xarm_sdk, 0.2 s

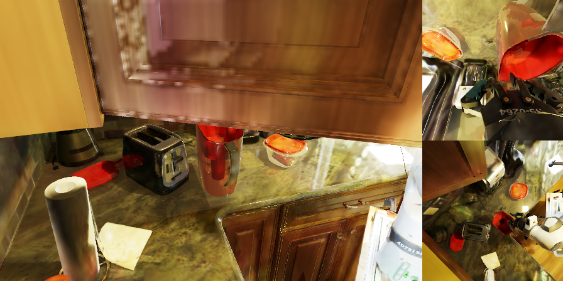R 588 -18 267, 52 -38 -76, 61 79 2, 43. Camera 175 780 678, 47 -74 -48, -84 -54 0
arm.set_servo_cartesian([588.2, -17.6, 267.4, 178.4, 40.4, 141.5])
arm.set_gripper_position(413)

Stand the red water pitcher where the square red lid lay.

arm.set_servo_cartesian([563.1, -4.5, 320.2, 180.3, 39.9, 143.2])
arm.set_gripper_position(800)
